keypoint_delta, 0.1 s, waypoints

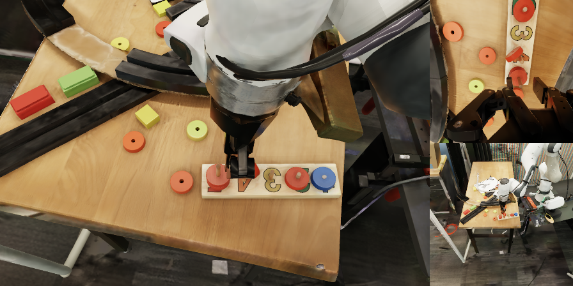R 26 443 211, -3 100 1, 2 1 -100, 32. Camera 544, 0 89 46, 100 0 0

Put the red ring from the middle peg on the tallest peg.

R513501507482499517524499478
